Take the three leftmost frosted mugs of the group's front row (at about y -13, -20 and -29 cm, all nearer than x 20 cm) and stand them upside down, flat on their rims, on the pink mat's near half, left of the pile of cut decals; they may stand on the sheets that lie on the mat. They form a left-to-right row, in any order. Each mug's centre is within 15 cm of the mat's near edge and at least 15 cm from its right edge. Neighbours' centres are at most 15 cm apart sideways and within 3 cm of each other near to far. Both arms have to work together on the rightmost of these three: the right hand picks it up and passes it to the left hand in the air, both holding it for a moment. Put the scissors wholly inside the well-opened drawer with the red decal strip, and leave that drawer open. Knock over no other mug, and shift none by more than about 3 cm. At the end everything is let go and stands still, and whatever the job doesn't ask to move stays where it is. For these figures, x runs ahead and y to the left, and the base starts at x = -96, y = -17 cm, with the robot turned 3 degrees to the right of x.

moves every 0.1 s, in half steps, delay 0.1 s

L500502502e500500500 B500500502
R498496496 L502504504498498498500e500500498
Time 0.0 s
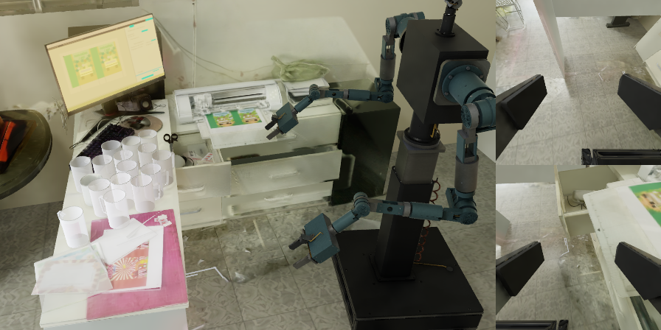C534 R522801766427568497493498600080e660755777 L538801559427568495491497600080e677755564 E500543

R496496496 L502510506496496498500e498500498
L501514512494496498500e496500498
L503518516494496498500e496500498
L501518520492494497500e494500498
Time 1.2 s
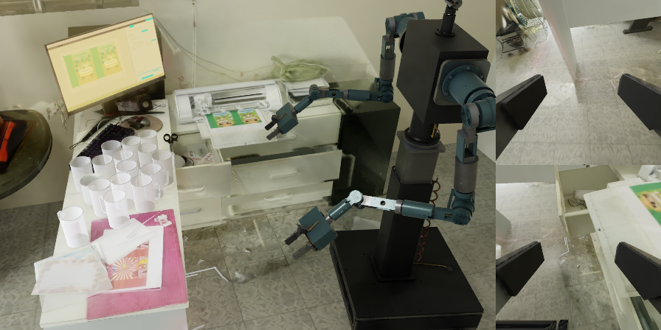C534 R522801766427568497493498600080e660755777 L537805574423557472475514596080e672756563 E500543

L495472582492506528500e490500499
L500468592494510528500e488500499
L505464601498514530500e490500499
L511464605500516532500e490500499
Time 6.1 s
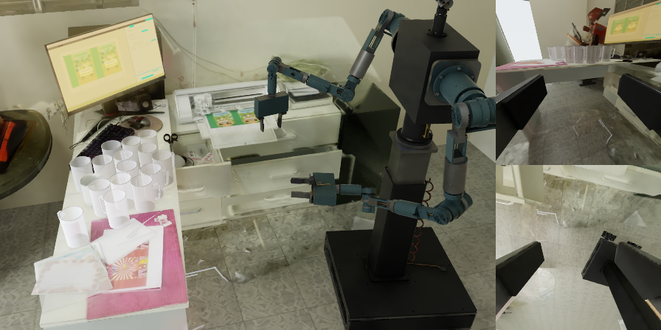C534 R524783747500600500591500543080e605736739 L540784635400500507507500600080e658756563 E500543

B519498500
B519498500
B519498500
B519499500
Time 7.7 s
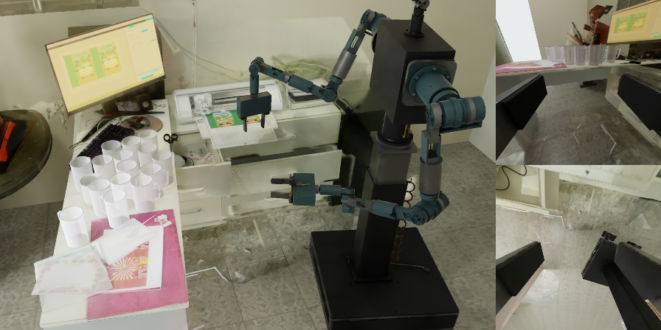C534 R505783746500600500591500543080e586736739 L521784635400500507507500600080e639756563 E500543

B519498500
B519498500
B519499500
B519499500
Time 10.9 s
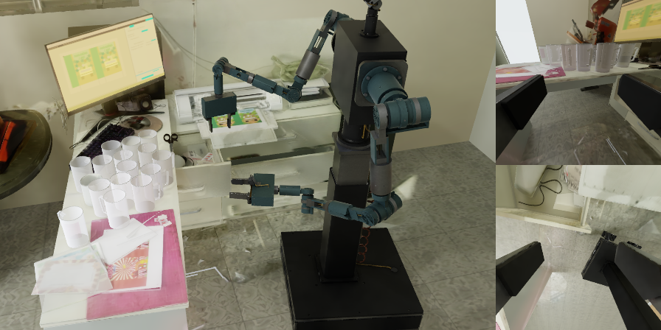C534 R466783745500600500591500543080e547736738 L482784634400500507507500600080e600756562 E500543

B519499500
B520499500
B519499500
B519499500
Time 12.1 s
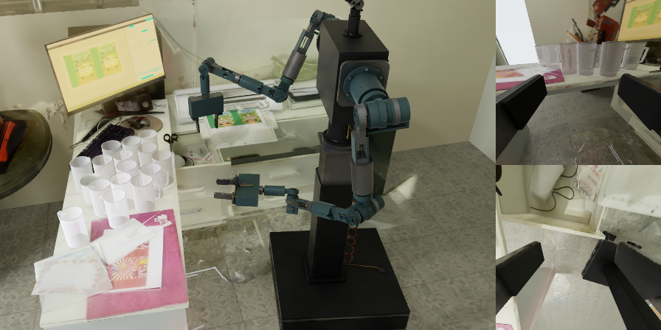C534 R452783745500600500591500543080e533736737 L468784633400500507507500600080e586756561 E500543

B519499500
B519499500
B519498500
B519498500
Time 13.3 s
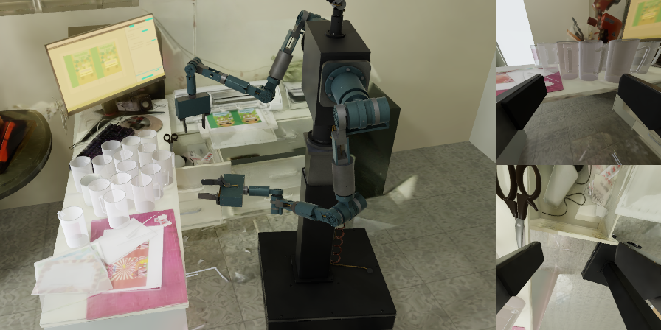C534 R437783744500600500591500543080e518736737 L453784633400500507507500600080e571756561 E500543

B519498500
B519498500
B519499500
B519499500
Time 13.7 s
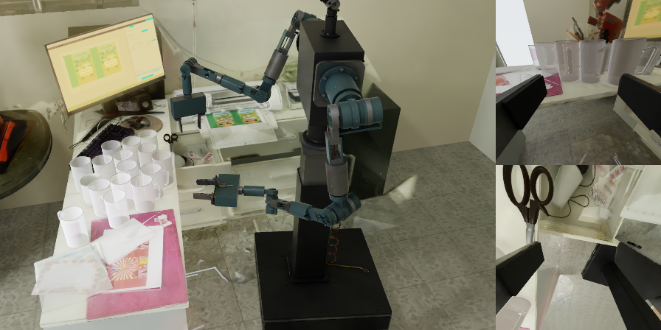C534 R432783744500600500591500543080e513736737 L448784633400500507507500600080e566756561 E500543

B519499500
B519498500
B519498500
B519498500
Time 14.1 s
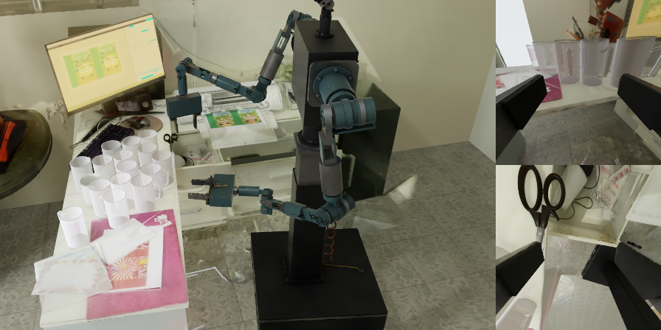C534 R427783744500600500591500543080e508736736 L443784633400500507507500600080e562756560 E500543

B519498500
B519499500
B519499500
B519499500
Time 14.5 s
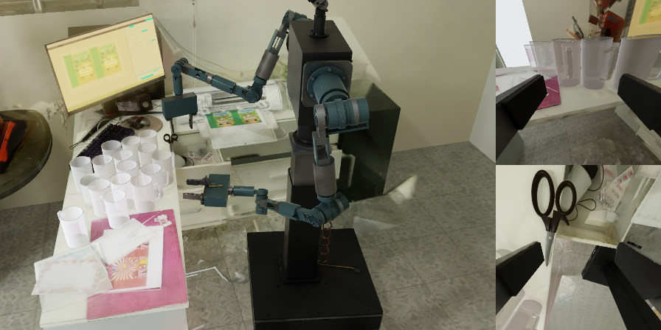C534 R422783744500600500591500543080e503736736 L439784632400500507507500600080e557756560 E500543

B519498500
B519498500
B514498500
B509499500
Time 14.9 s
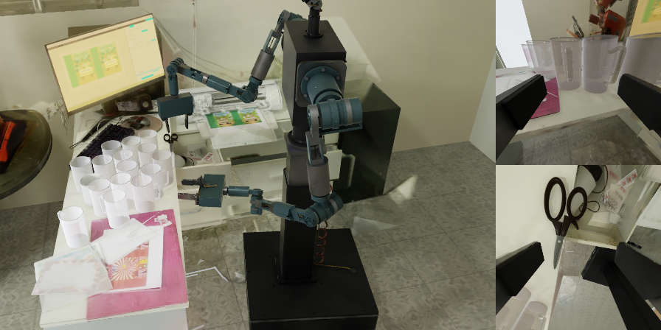C534 R418783744500600500591500543080e499736736 L434784632400500507507500600080e552756560 E500543

hold
hold
hold
hold
R494510498500506500470 L488500497500496500460
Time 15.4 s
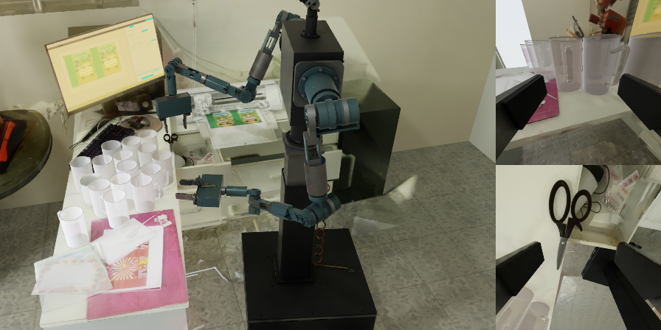C534 R416783744500600500591500543080e497736736 L432784632400500507507500600080e550756561 E500543

R488518495500514500470 L478504495500492500460
R487520491500516498489 L476504496502490500475
R486520493500516498500e491500521 L474504494502490500489e496500538
R486518493500516500500e492504528 L474504494500490500495e494500538
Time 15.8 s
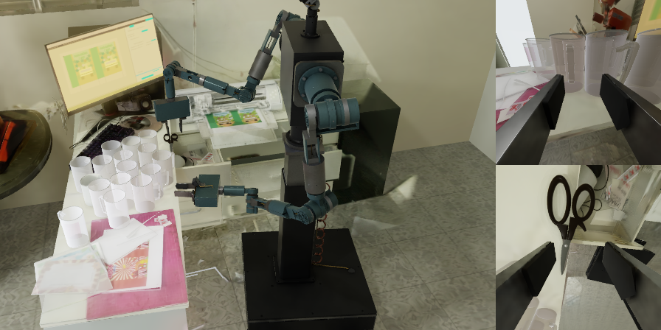C534 R414787742501600499594500533052e496735735 L429784632400500502502500600037e549756565 E500543

R486520499502516500500 L476504492500488500500
R486520495500514500500 L476502496500490500500
R488518495500514500500 L476502496500490500500
R492512497500508500500e495502518 L484502497500494500500
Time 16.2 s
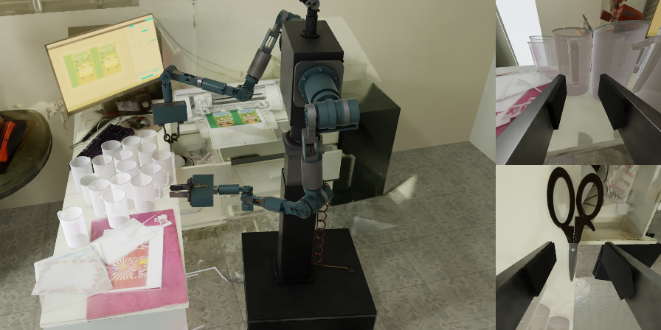C534 R411791741500600500597500522051e495735738 L424786631400501494494500600035e546756571 E500543

R494512496500504500500e496506524 L486500499502496500500
R496516502502506500500 L482502497502496502500
R496514500500506500500 L484502497500496500500e472494504
R498512500 L484500497e474496500
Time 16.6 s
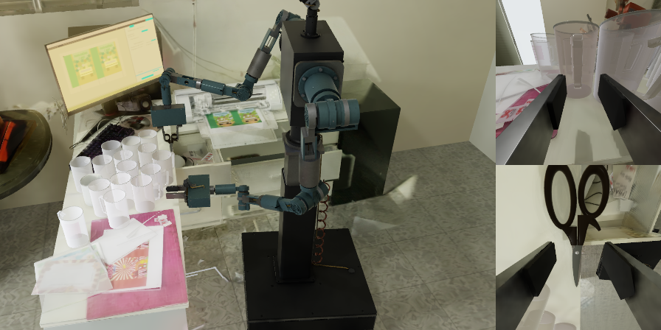C534 R410794741500600500598500518051e494735740 L421787630400501490490499600035e543755574 E500543

R498514500 L486498503500498502500
R498514500e499504520 L486500499
R500510500500502500500e499504522 L488500499
R500510504 L490498497
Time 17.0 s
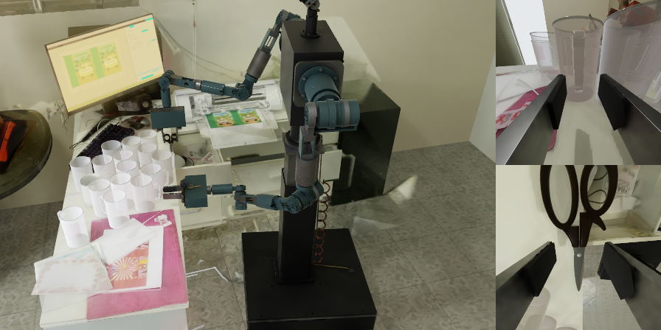C534 R410797740500600500599500516051e494736742 L418786630401500489489500599035e539754575 E500543

R500510500 L490500497
R500508500 L490500499
R500508500 L492498499
R500508500 L492498499
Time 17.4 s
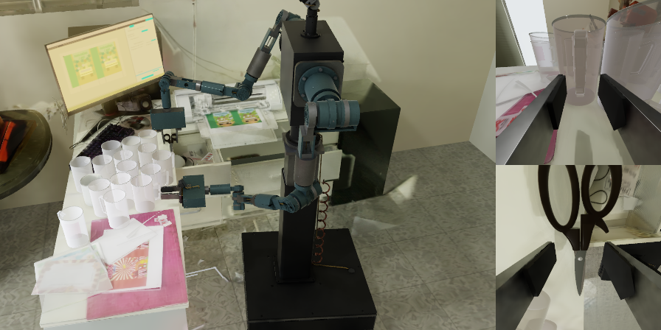C534 R409798741500600500599500516051e494736743 L416786629401500489489500599035e538754575 E500543

R500508500e499502516 L492500499e482496495
R500504500e499502518 L494500500e484496495
R500502504 L494498502
L494500500
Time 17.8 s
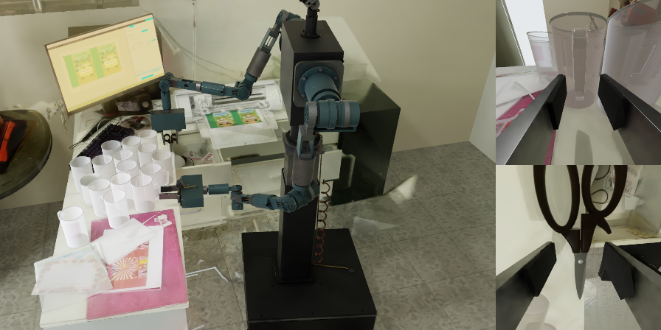C534 R409799741500600500599500516051e494736745 L415786629401500489489499599035e535753575 E500543

L494500500
L492500499
L492500499
L492498499
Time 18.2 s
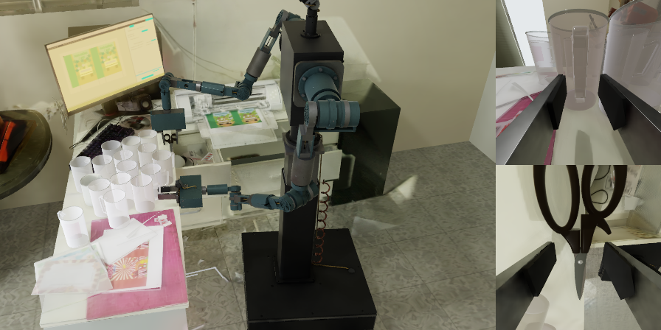C534 R409799741500600500599500516051e494737745 L413786629401500489489500599035e534753575 E500543

L494500500
L496500500
Re497500512
Re497500512
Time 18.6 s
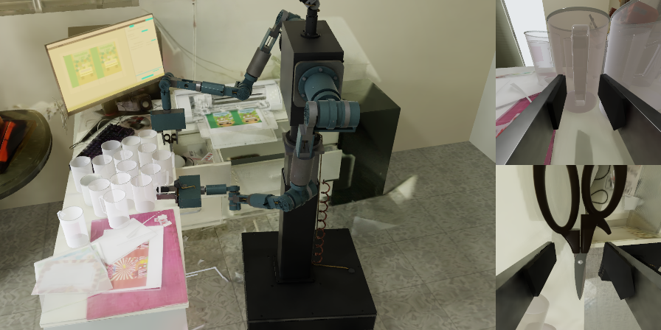C534 R409800740500600500599500516051e494737745 L412786629401499489489500599035e533753575 E500543

hold
hold
hold
R502504502500500500460 L496500496498498498465
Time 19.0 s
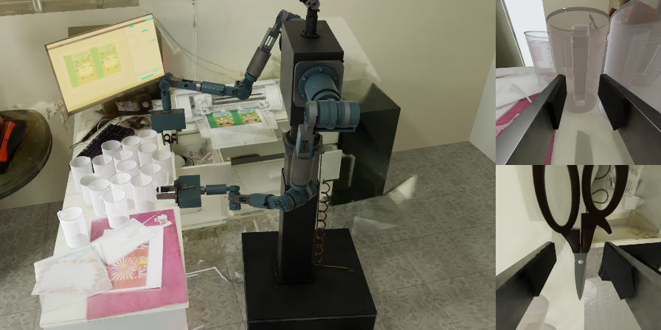C534 R409800740500600500599500516051e494737746 L412786629401499489489500599035e533753575 E500543

R502508504500500500460 L492500493498498498465
R500506502500500500470 L496498496500500500487
R500502500500500500479 L498500498500500500490
R502500500500500500479 L502496498500500500490
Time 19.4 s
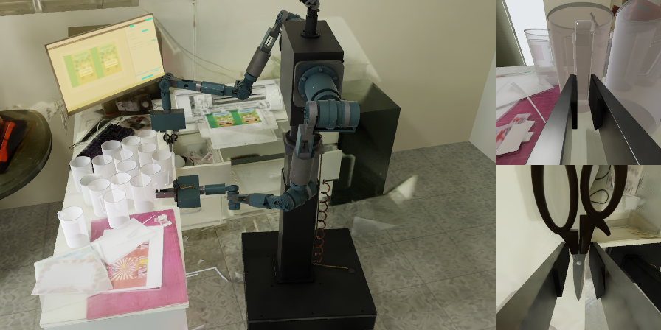C534 R409800741500600500599501515021e494737747 L412786628401501488488500599011e533753575 E500543

R502502500500500498479 L504490496500500500490
R502496500 L504484494
R500488500 L507482492
R500482500 L509480491
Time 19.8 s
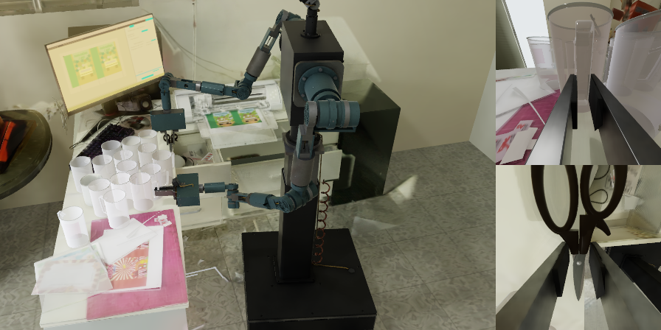C534 R410800741501600500599500516021e494737747 L411783627401500488488500599011e534753574 E500543

R500478500 L509480491
R498476500 L508480493
R498476500 L509480491
R498476500 L509480491
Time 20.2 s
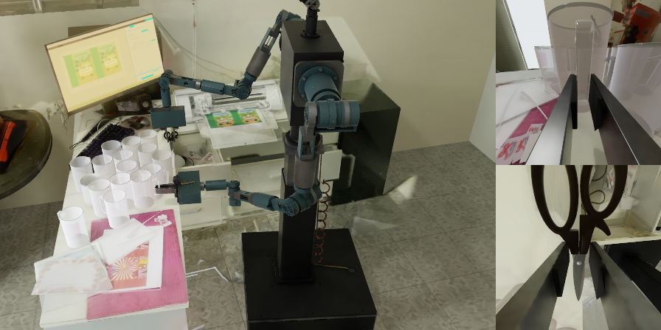C534 R410796741501600499599499515021e493736747 L413779625401500488488500599011e537754571 E500543

R498476500 L509480491
R500486500 L504490496
R500496500
hold
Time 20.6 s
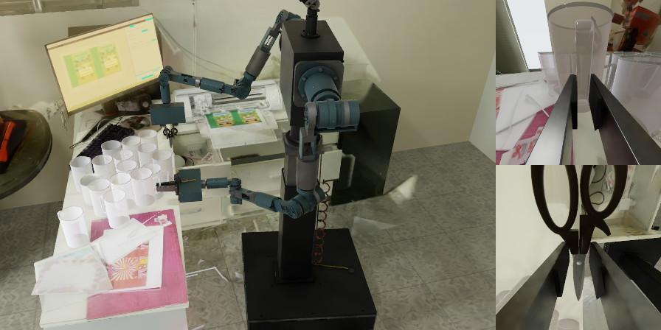C534 R410792741501600499599499515021e493736747 L414775624401500488488500599011e540755569 E500543

hold
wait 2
R505502508 L505500488488498497490
R513506517500498502490 L507500478476498494490
R517508519500496502490 L508500474472498494490
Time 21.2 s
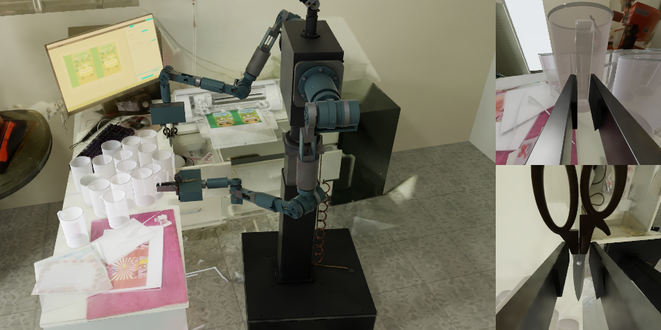C534 R410792742500600500599500516021e493736747 L415775623401501487488506599011e541755569 E500543

R517508521 L508500474472496494490
R517508521500496500490 L508500472472496494490
R517508519 L508500474472498494490
R517508519 L506498474472496494490
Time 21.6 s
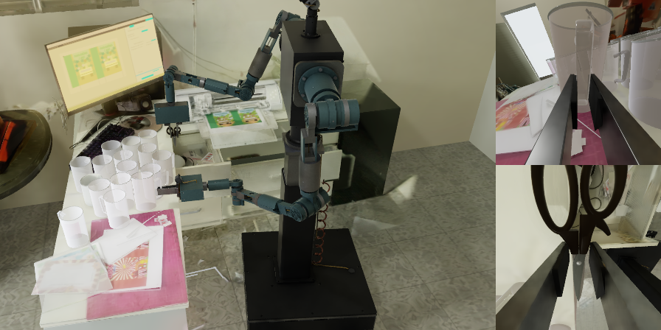C534 R414793746500600500598500519021e497740750 L416775617401502485486528595011e543755566 E500543

R515508519500496500490 L506498474474496492490
R515508521 L508500474474498492490
R517508521 L508500474472498494490
R517508521500496500490 L508500474472496494490
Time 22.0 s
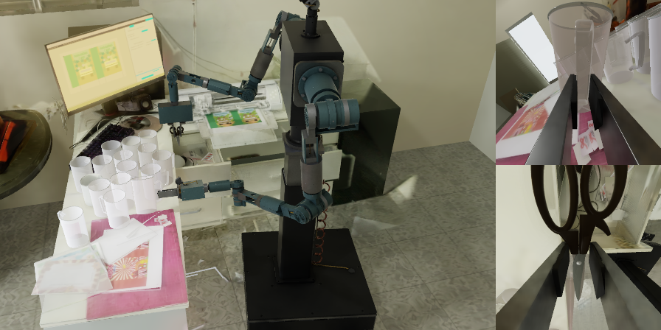C534 R417795750500600500598500521021e500742752 L417775612402504482486547587011e546756563 E500543

R517508519 L508500474472496494490
R517510519 L508500474472496494490
R515510519502498500490 L508500472472498494490
R515512517 L508498474472498494490
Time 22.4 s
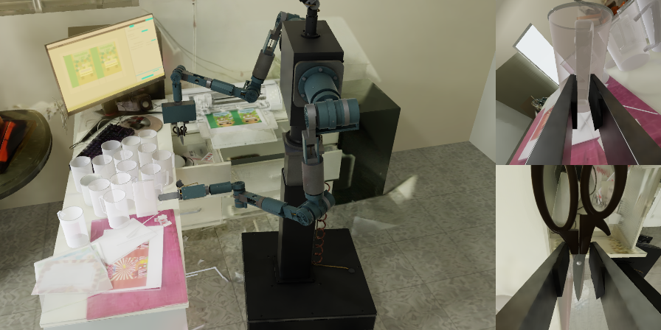C534 R420797754500600500597500523021e503744755 L419775607402504479487565575011e548756561 E500543

R513512515500498500490 L508500474472496494490
R513516515 L508500474474496494490
R513516515500498500490 L508500474472496492490
R513518513 L506500474472498492490
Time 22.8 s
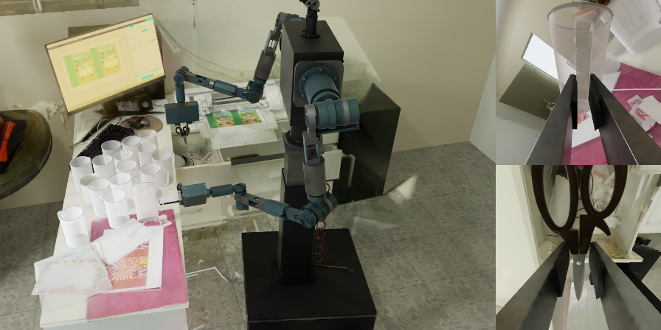C534 R423800757500600500597500524021e506746757 L420775601403504476488580559011e550756559 E500543

R511520513 L506498474474498494490
R511520511 L508498472472496494490
R509520509 L508500474472496494490
R509522509 L508500474472498494490
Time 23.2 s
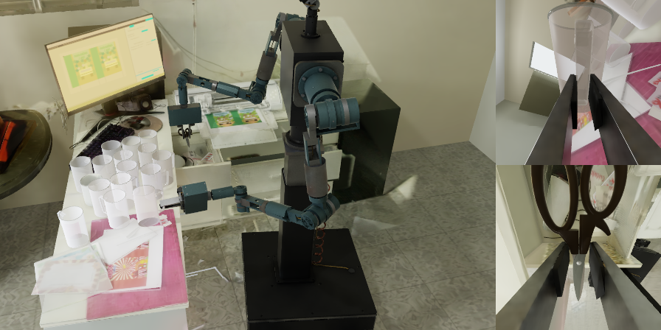C534 R426803760500600500597500524021e509748758 L422775596404503473492591541011e551756557 E500543

R509524509 L508500474472498494490
R510524507 L508500474472496494490
R510524507 L506500474472496494490
R510524507 L506500474472498492490
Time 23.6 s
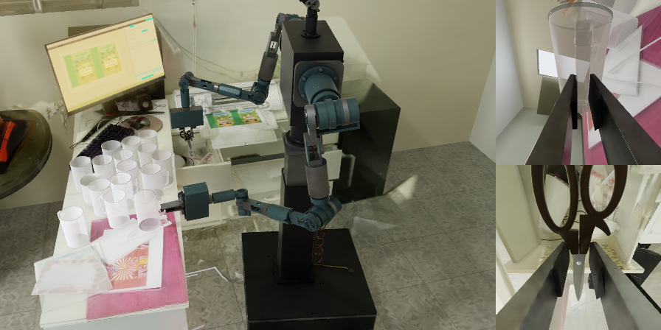C534 R427808762499600500597501524021e512749759 L423774590405501470495598521011e553755554 E500543

R508524507 L506498474474498492490
R508524507 L506500474474496492490
R508526505 L506502474473496490490
R506526504 L506500474473498490490
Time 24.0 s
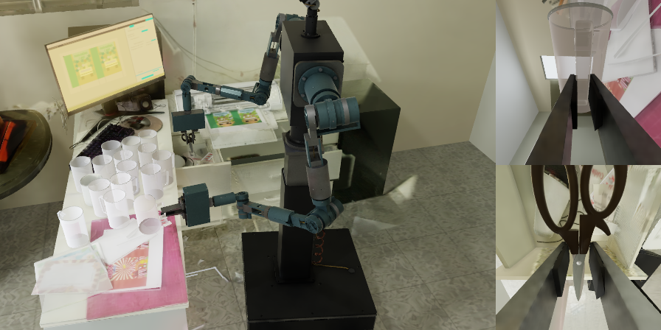C534 R429813763499600500597501524021e514750759 L424774585405501468501600500011e554755551 E500543

R504524504 L506500474475498490490
R504524502 L504502472475496490490
R504526500 L504502472475496490490
R502526500 L504502474475496488490
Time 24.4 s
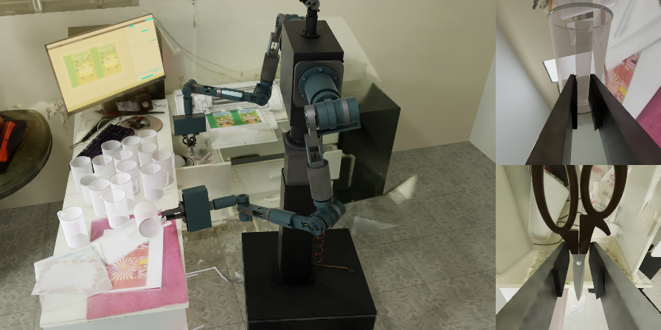C534 R430819764499600500597501524021e515750760 L425774579406501466508598481011e555754549 E500543

R502526500 L504502474475496488490
R502526500 L502500474475498488490e499496482
R500526500 L502500474475498488490e499496480
R500526500 L502500474475498488490
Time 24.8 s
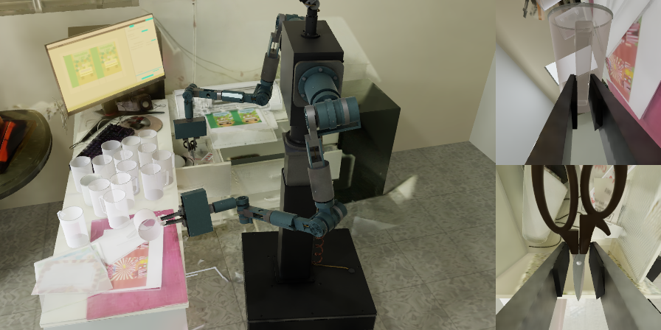C534 R430824764499600500597500524021e516750760 L426775573407503463518591462011e556754546 E500543

R500526500 L504502474475496488490
R500526500 L504502474475496490490
R500526498 L504502474475496488490
R502524500 L502500472475496488490
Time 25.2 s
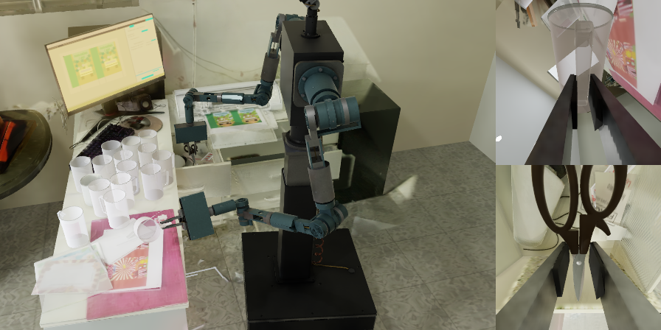C534 R430830764500600500597500524021e516750760 L427775568408503460526580446011e557753544 E500543

R500524500 L502500474475498488490
R500526500 L504502474475498488490
R500526498 L504502474475496488490
R500526500 L502502472475496488490
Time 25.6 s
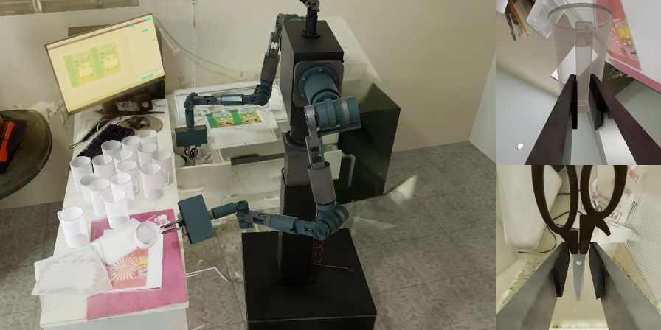C534 R430836764500600500597500524021e515750760 L427775563409503458534566433011e557752541 E500543

R500524500 L502500474475498488490
R500524500 L504502474475498488490
R500526500 L504502472475496490490
R500526498 L504502472475496488490
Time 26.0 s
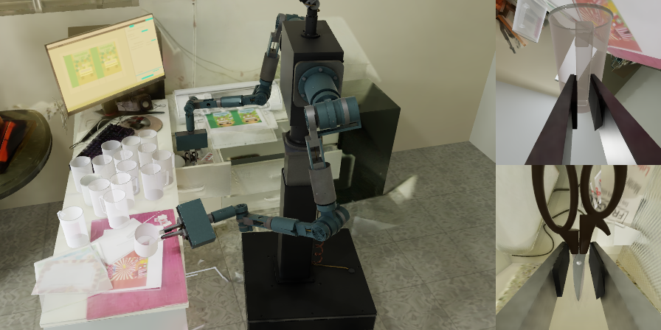C534 R430841764500600500597500524021e514750760 L428775557411503455540549422011e557752539 E500543

R500524500 L502500474475496488490
R500526500 L502500474475496488490
R500526500 L502502474473498488490
R500524498 L502500474475498490490
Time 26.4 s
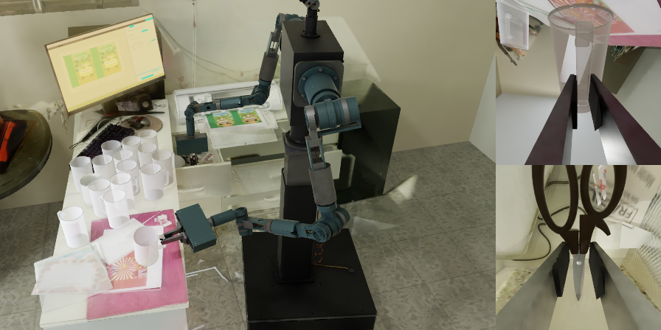C534 R430847763500600500597500524021e513749759 L428776552412502452546529416011e557751537 E500543

R500524500 L504500474477496490490
R500526500 L504502474479496491490
R500526500 L504504474481498491490
R500524500 L504504474484498493490
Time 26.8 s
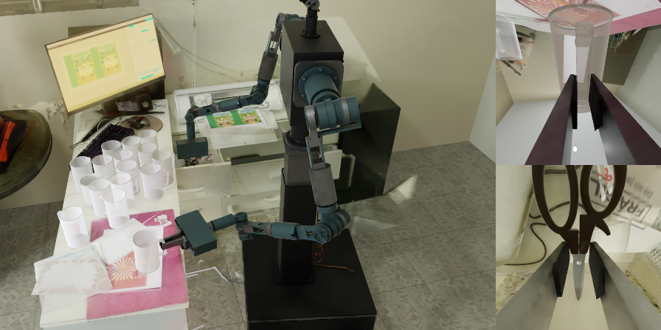C534 R431852763500600500597500525021e511748759 L429776546413500450549510414011e557750534 E500543

R498522498 L504504474488498495490
R498512500 L503504484494500496490
R500508500 L503504486496500498490
R500512500 L503504484
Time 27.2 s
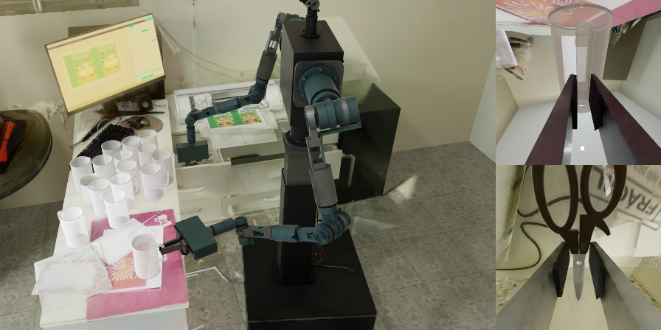C534 R431856762500600499597500525021e509747759 L430777542414499449551502414011e558749532 E500543

R500512500 L503504484496500500490
R500510500 L503504486
R500510502 L503506486
R498508502 L503504486
